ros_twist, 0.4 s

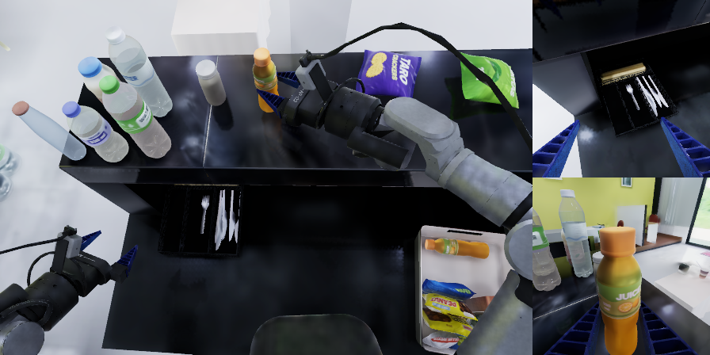R 602 22 510, 58 81 -9, 81 -58 1, 45. L 340 408 313, 75 -33 -57, -39 -92 1, 103. Camera 141 -10 1099, 39 7 -92, -4 -100 -9

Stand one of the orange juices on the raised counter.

right_twist: {linear: {x: 0.018, y: 0.030, z: -0.030}, angular: {x: 0.02, y: -0.01, z: 0.00}}
right_gripper: {position: 0.030}
left_twist: {linear: {x: 0.000, y: 0.000, z: 0.000}, angular: {x: 0.00, y: 0.00, z: 0.00}}
left_gripper: {position: 0.103}
